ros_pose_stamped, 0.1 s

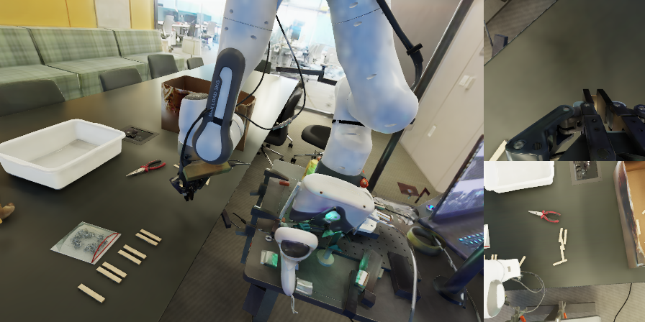R 412 130 69, 2 2 -100, 54 84 2, 9. Camera 89 662 599, 25 -82 -51, -91 -38 16
pose: {position: {x: 0.4124, y: 0.1303, z: 0.0688}, orientation: {x: 0.284, y: 0.959, z: 0.010, w: 0.006}}
gripper: {position: 0.0093}

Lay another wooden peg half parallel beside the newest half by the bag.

pose: {position: {x: 0.4099, y: 0.1635, z: 0.0748}, orientation: {x: 0.251, y: 0.968, z: 0.001, w: -0.003}}
gripper: {position: 0.0004}
